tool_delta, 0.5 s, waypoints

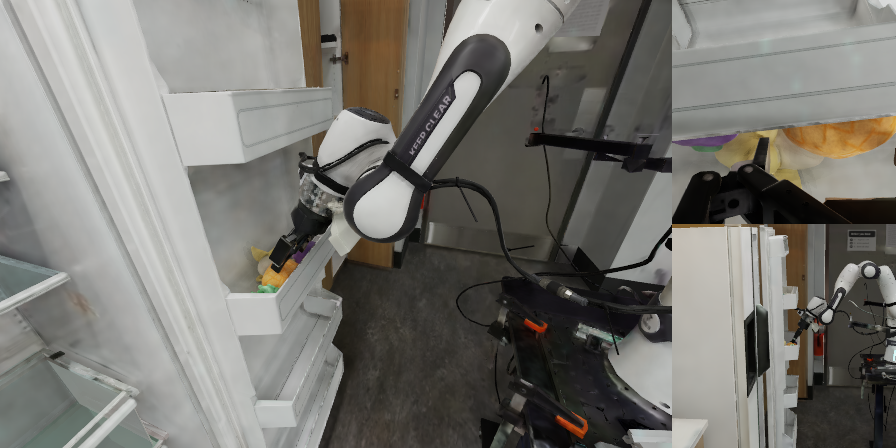R -119 332 496, -48 86 18, -42 -5 -90, 88. Camera 413, -2 45 89, 100 4 0

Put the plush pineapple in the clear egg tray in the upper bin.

R504501534501517502500
